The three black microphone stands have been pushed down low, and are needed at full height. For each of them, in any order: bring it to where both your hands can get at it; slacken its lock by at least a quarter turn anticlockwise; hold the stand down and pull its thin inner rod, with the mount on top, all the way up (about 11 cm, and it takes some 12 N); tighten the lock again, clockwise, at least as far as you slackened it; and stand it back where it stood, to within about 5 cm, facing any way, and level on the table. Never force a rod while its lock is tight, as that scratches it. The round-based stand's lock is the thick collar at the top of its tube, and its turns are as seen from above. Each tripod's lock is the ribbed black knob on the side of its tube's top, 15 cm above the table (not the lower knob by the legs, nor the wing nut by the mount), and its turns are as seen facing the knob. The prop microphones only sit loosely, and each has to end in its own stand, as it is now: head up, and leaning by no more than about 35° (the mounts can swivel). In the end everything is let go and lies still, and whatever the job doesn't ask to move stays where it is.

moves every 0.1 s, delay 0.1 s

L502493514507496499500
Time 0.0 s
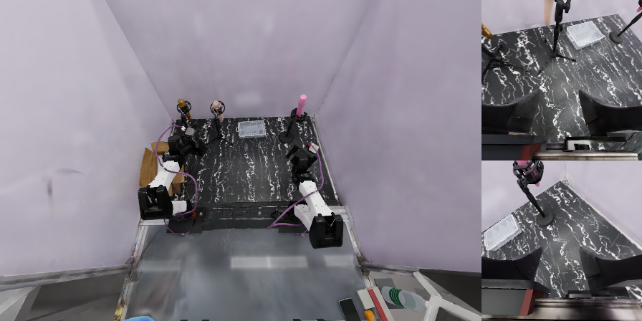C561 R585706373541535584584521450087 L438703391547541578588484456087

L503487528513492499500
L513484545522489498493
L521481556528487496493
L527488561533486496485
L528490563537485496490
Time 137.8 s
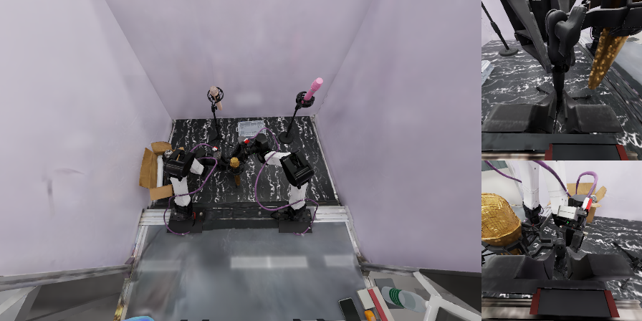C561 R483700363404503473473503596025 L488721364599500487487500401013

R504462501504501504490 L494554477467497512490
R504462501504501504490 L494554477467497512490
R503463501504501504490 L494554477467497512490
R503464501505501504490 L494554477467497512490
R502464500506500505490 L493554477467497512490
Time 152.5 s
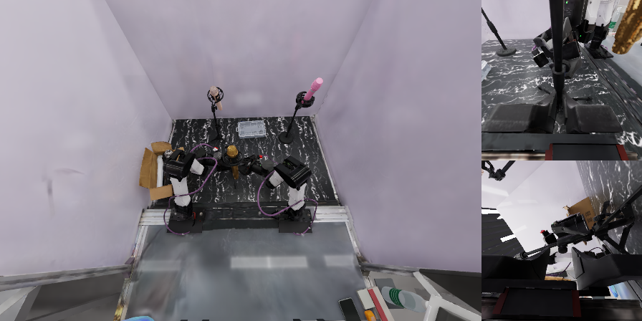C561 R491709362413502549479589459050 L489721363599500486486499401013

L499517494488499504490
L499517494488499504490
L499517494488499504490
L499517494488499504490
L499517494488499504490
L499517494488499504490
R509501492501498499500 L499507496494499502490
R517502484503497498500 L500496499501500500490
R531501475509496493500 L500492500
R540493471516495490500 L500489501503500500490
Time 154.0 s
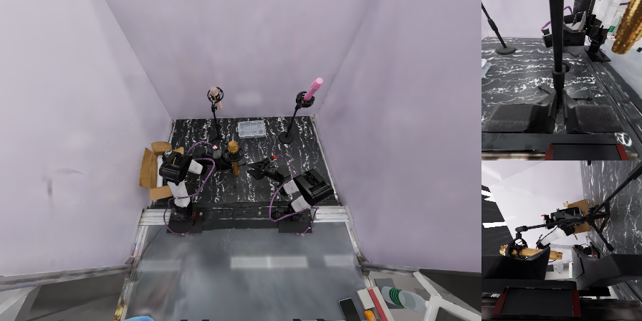C561 R510703352414500551489597480050 L488716363599501489489495401013

R506504494502498496500 L476456533507460498490
R502507496499498497500 L469469535504454499490
R501506497499498497500 L467471537503452499490
R501504497500498498500 L464469538505451498490
R501504498 L461468538506451498490
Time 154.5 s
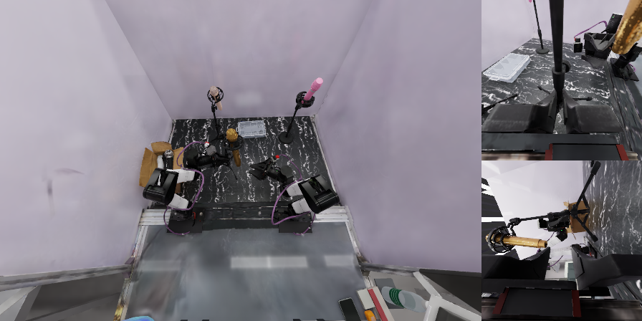C561 R512703350414500550491598484050 L480704370595502532532497405013

R501502498 L457469537507451498490
L454468536507451497490
L452466534509452496490
L449465533509452496490
L445464532510452495490
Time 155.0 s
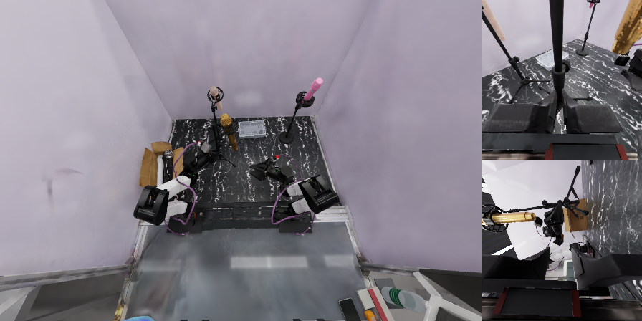C561 R512703349413501549493598484050 L466700380565504576576499435013

L443462531511453495490
L441460531512453494490
L440457531513453494490
L441456534514454494490
L441453536515454493490
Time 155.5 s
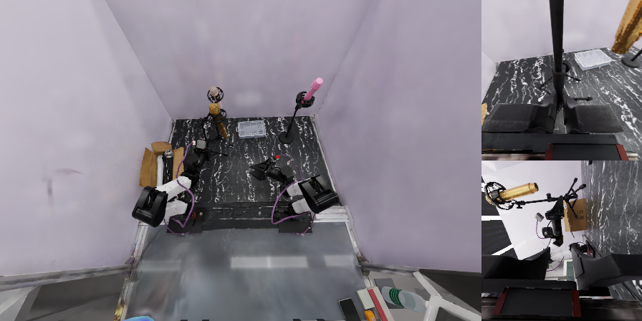C561 R512703349413501549493598484050 L447703389518508598598502482013

L441452539517455493490
L440450540519455493490
L439453546519455494490
L437456550519455495490
L439462556518459495490
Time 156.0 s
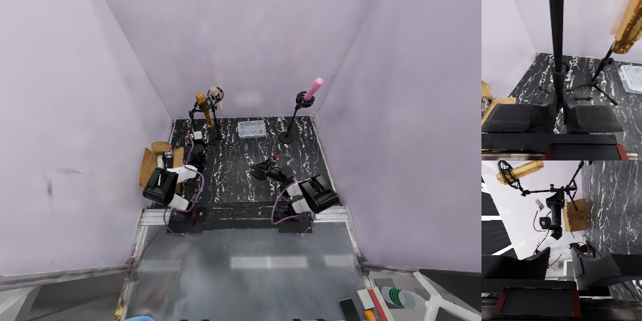C561 R512703349413501549493598484050 L429705404469510594595507531013

L443468559517463496490
L448473560516468497490
L453476561516472498490
L459477557516476498490
L462478553515479498490
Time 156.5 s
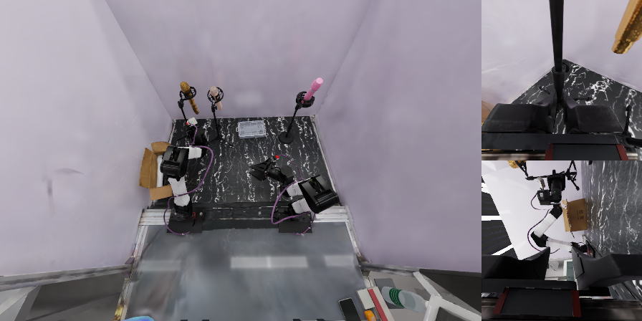C561 R512703349413501549493598484050 L410709427434506575575507566013

L469479542515483498490
L475481534514487499490
L484487521513491499490
L491490514513494499490
L495492508512496499490
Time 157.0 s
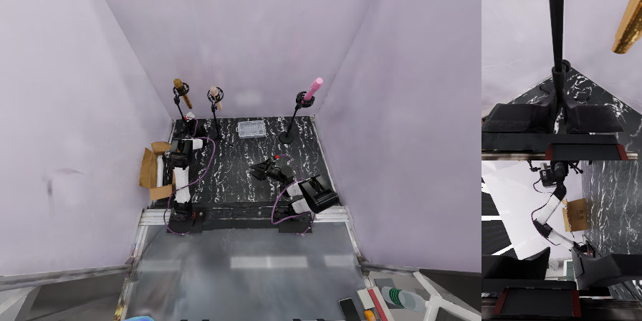C561 R512703349413501549493598484050 L401716442423504564564505577013

L496489506513497499490
L496485505511497500490
L496489503507498500490
L496490503505498500490
L496492502504498501490
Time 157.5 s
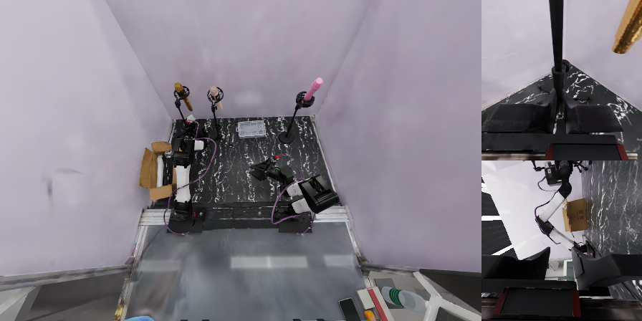C561 R512704349413501549493598484050 L400721442422503563563502578013

L496497502503498501490
L496502502501498501490
L496501502
L496500501
L497500501
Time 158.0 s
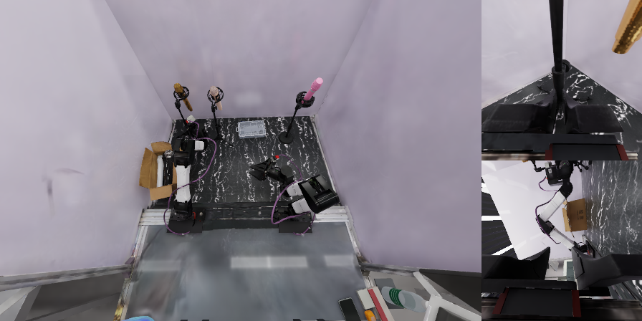C561 R512704349413501549493598484050 L400722443422502562562500578013

L496500500
L496500500
L497500500
L497500500
L497500500
L497500500
L498500499
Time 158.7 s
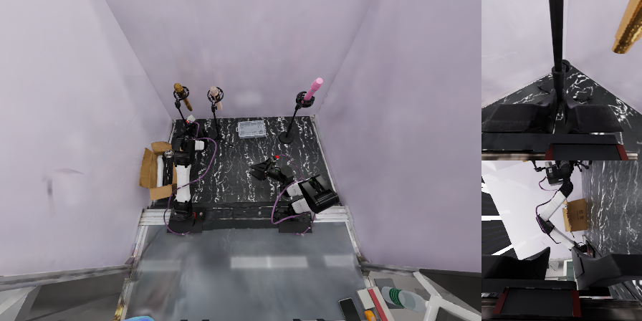C561 R512703349413501549493598484050 L400722443421501562562500579013

L498500499
L498500499
L498500499
L498500499
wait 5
L500500500499500501533
L500500500499500501533
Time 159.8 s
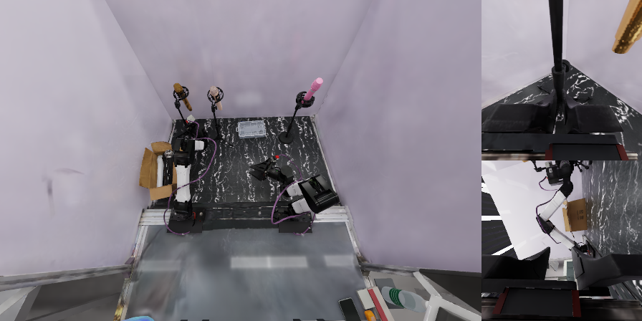C561 R512703349413501549493598484050 L400722443421501561561501579014

L500499500500500500530
L503493502505501498500
L505489503507501497500
L504489503507501497500
L504489503507501498500
L511487494507499498500
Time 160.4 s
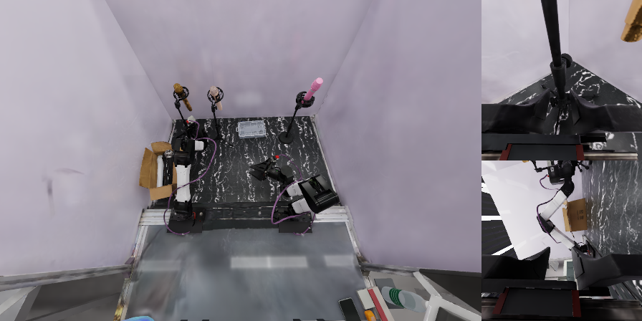C561 R512703349413501549493598484050 L398724442420503561561507579046

L518486485507498498500
L528484476506498498500
L538479471505499499500
L537477476504501499505
L531476481504502499505
